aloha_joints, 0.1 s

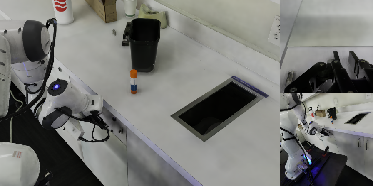R joints 35 56 -4 -118 53 203 -6, 565 156 -154, 46 -13 -88, 29 96 1, 23. Camera -142 -492 849, 63 41 -66, 55 -84 0
[0.605, 0.978, -0.065, -2.063, 0.933, 3.545, -0.104, 0.27]

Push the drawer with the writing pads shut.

[0.614, 0.914, 0.003, -2.200, 0.941, 3.654, -0.068, 0.73]
